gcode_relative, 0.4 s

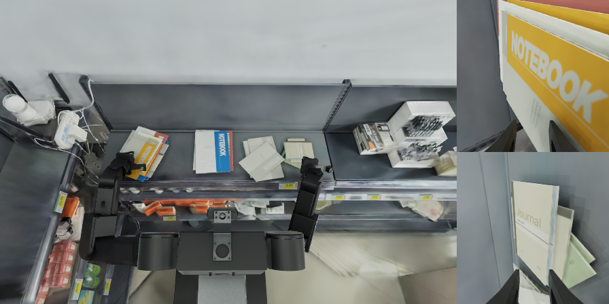R 475 -408 77, 83 0 -56, -56 0 -83, 26. L 480 431 107, 82 -12 -56, -55 11 -83, 29. Camera -149 4 1238, 50 -3 -87, -1 -100 3

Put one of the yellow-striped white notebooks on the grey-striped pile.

T1 G91 G1 X0.0 Y0.0 Z0.0 A0.0 B0.0 C0.0 S26.2
T2 G91 G1 X-9.4 Y2.8 Z17.5 A-0.6 B-1.4 C0.0 S30.3
